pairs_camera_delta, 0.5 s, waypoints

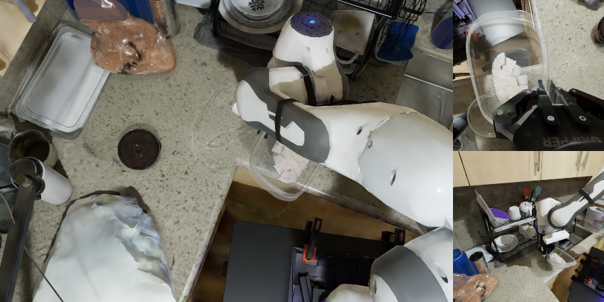R 86 -44 1078, -15 47 87, -84 -52 14, 14. Camera 1211, 0 -26 -97

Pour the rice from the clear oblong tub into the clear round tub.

position x=+37 y=-52 z=-21 rotation rx=-1.1 ry=-16.0 rz=+18.6 grip=-14
